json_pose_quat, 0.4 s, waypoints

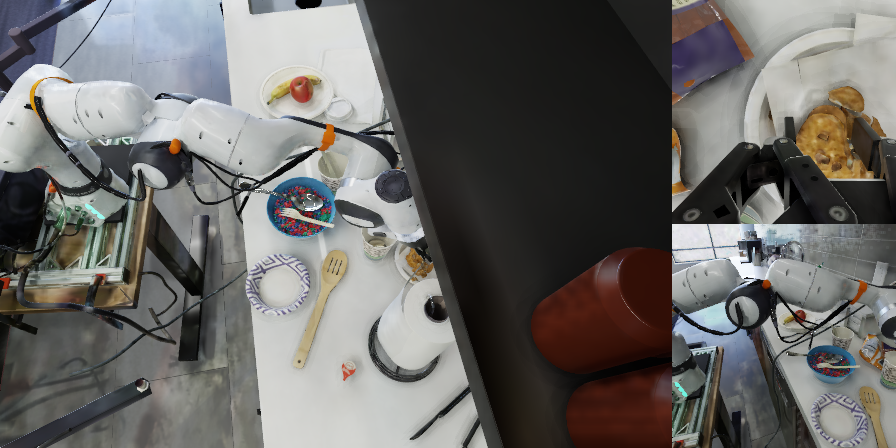R 845 -243 27, 32 2 -95, 49 -86 15, 47. Camera 600 -656 1010, 4 45 -89, 100 -6 1
{"arm": {"position": [0.845, -0.243, 0.027], "rotation": [0.033, 0.951, 0.262, 0.160], "gripper": 0.047}}

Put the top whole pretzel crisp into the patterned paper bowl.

{"arm": {"position": [0.846, -0.242, 0.028], "rotation": [0.034, 0.951, 0.259, 0.164], "gripper": 0.041}}
